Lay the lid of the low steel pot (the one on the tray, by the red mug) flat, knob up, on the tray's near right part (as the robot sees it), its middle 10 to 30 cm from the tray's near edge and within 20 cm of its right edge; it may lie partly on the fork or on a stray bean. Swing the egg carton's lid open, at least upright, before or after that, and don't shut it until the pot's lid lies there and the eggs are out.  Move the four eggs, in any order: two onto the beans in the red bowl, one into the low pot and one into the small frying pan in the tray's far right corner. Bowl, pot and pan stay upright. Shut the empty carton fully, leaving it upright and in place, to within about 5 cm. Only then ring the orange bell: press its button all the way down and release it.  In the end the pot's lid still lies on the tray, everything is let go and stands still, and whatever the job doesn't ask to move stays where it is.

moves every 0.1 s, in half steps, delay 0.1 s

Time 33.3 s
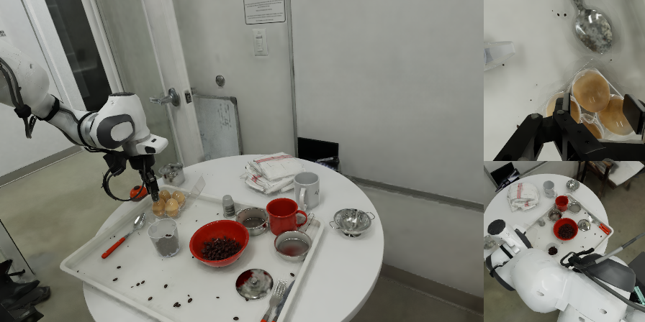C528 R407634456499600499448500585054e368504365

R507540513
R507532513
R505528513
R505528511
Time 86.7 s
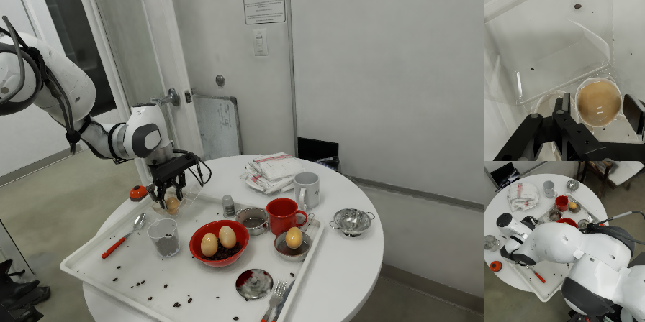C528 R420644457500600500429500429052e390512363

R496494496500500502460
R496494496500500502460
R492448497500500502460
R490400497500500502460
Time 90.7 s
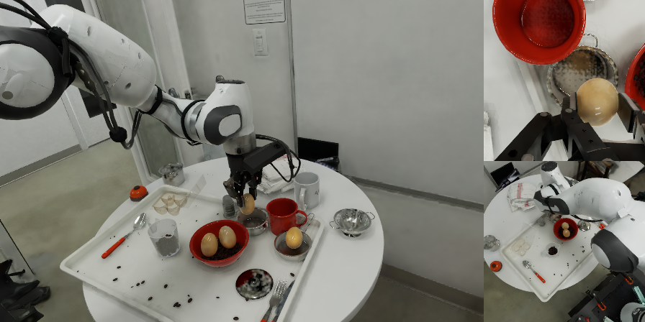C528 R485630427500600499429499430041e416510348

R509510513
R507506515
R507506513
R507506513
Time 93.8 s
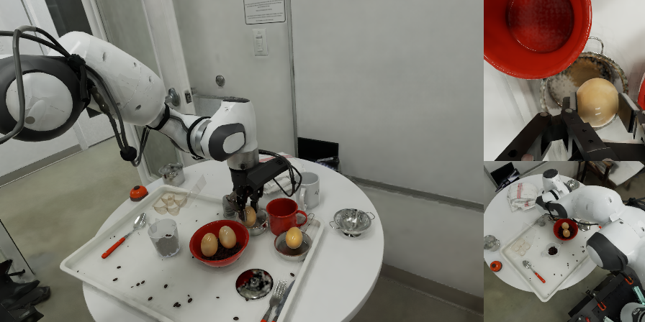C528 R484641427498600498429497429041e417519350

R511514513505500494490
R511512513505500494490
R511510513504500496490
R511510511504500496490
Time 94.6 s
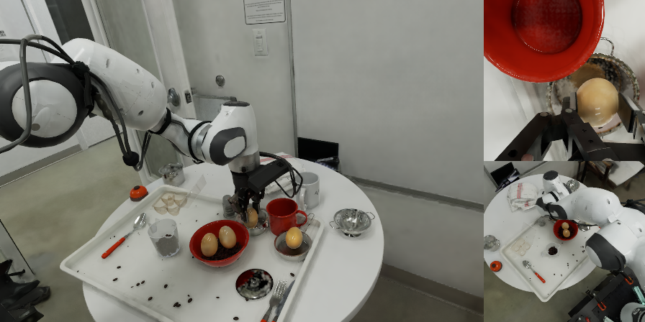C528 R485643428499600500429499429041e417521350

hold
hold
hold
hold
R498496498500500500529
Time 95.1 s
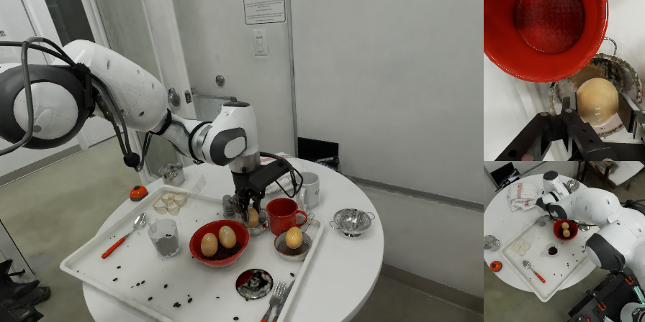C528 R486643428500600500429500429041e417521350

R498494498500500500529
R496454500500504502529
R496414500499508506521
R481406506498522516512
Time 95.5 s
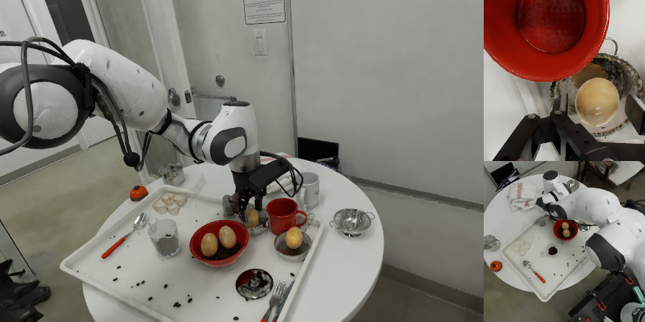C528 R486643429500600500429500429058e417521350

R465410509495534526500
R450430515495542534500
R444452520496544536500
R441468526496546536500
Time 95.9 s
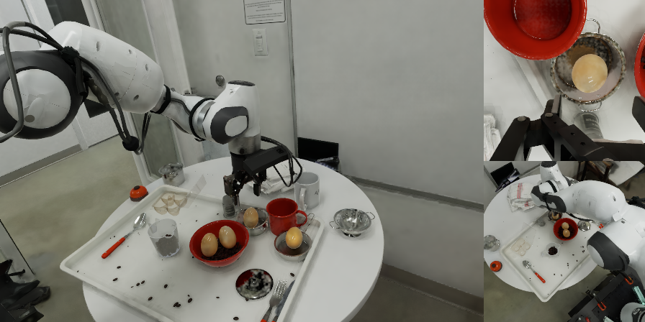C528 R483630432490600500420492441070e417518349

R445476529498546536500
R444482533501548534500
R446486535503548534500
R444484535503548534500
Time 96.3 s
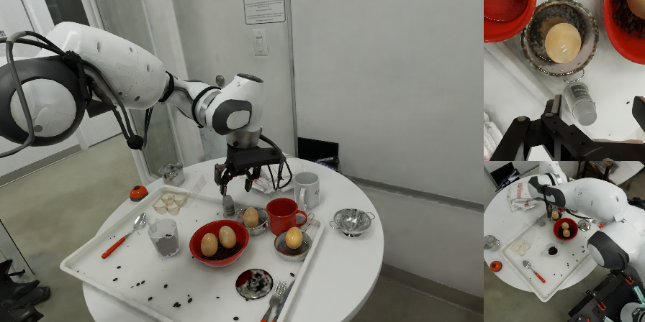C528 R475626437475597505410479461070e418519349

R444482535502546536500
R442482534500546538500
R442480534500546538500
R444482533498544540500
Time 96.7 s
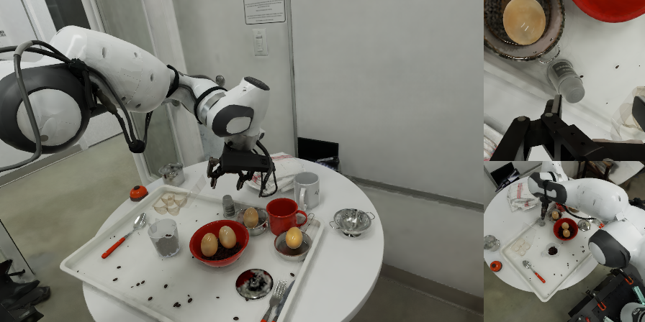C528 R468625442464592514408467479070e419521348

R445484531496542540500
R458486520497530530500
R462488518495528528500
R464488516493526527500
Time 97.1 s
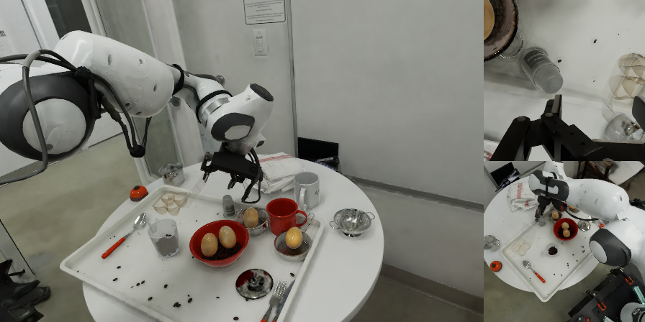C528 R461623448452585524413451500070e420523348

R464486516493526527500
R471488511494518521500
R475490508494516519500
R475492506494514519500
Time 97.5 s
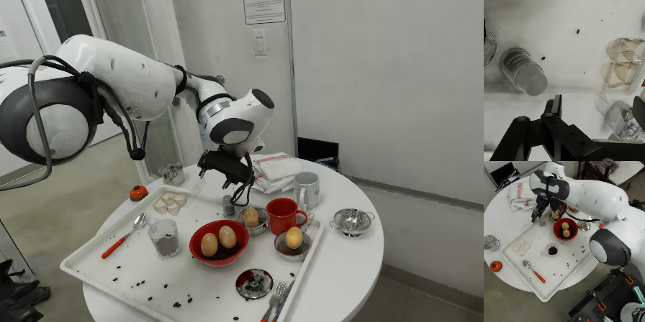C528 R457623451447580528418443511070e420524348

R475492508494514519500
R475492508496514520500
R475492508496516520500
R479492506496514518500
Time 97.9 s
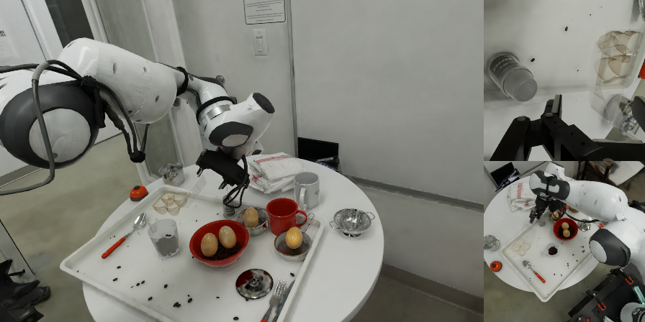C528 R454623453444577530423438517070e421525348

R484492500497508514500
R488492497497504510500
R488492497497502508500
R490490497497502508500
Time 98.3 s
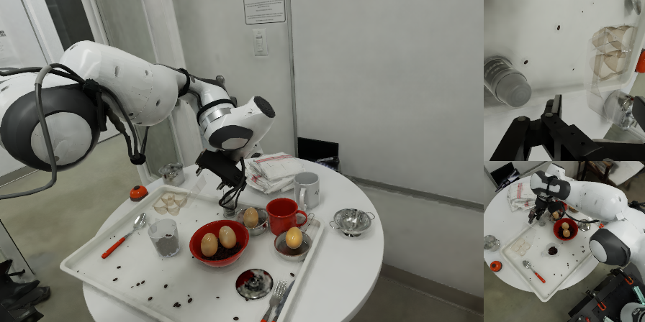C528 R453623453443576532426436521070e421525348

R490490497497502508500
R492492495497500506500
R494494495
R498496498
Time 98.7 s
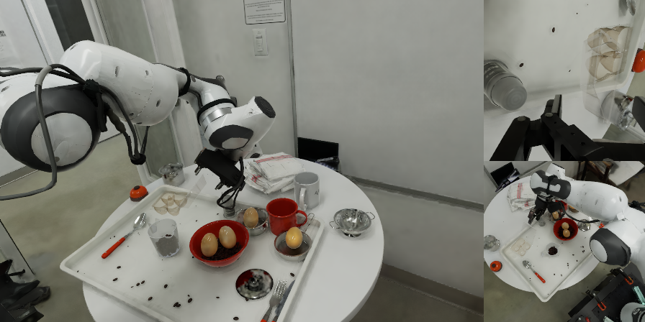C528 R452623453441574532428434522070e421525347

hold
hold
hold
hold
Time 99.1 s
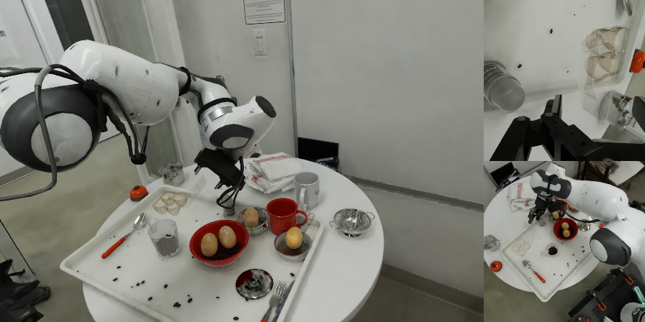C528 R452622453441574531429433522070e421525347

hold
R485516507
R475526512
R468534515
R475530514498500500500
R480528516
R486524517
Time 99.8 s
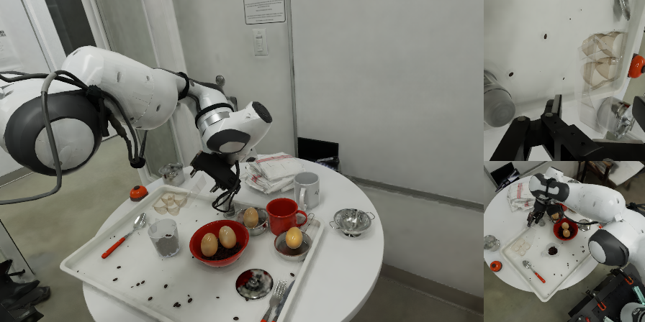C528 R447625454438573530430432522070e420527348

R490520517
R490520517501502494500
R492520517501502494500
R492520517501502494500
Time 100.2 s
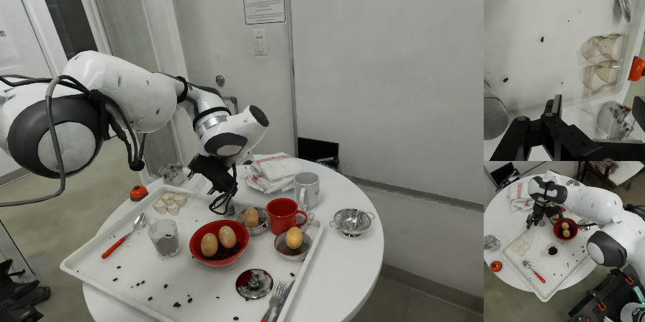C528 R445627455438573529430432522070e420528349

R492520517501502494500
R494518516501502494500
R499514514501504494500
R503512512501504494500
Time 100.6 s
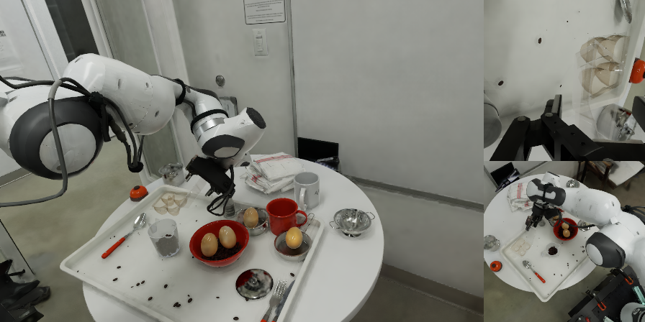C528 R443629455438573529430432521070e419529350

R505508513501504494500
R505508511
R505508511
R505508511
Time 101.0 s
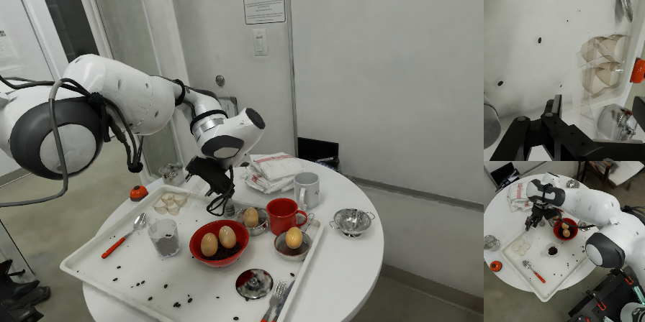C528 R443630456438573529430432522070e419529350

R503506508
R502506504
hold
hold
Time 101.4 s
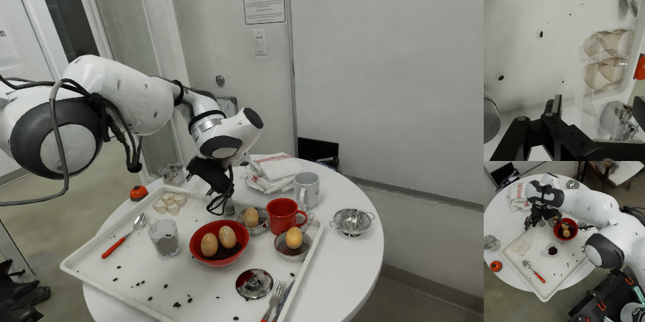C528 R443630457440574530429433522070e418530350

R502502496
R500500496
hold
hold
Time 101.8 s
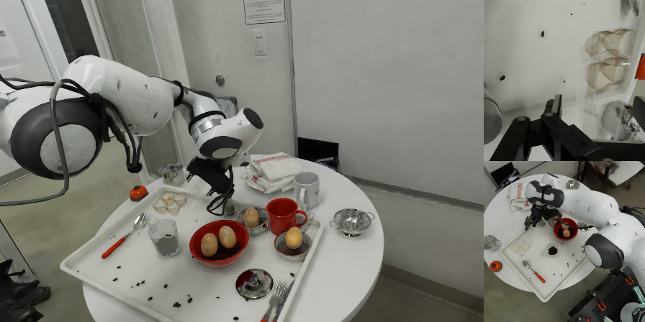C528 R443631457440574530429433523070e418530350

hold
R498496498500498500460
R498494498500498500460
R498494498500498500460
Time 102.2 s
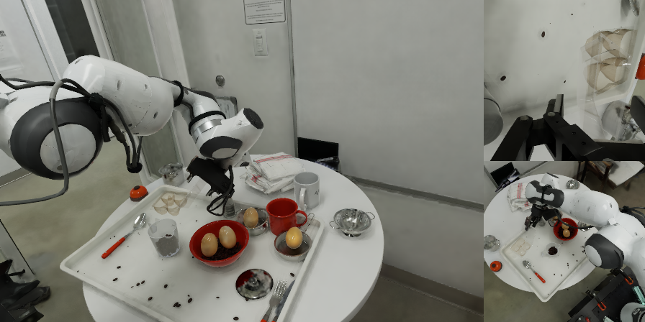C528 R443631457440574530429433523062e418530350

R498494498500498500460
R500494498500500500460
R500494498500500500461
R492486499495500485470
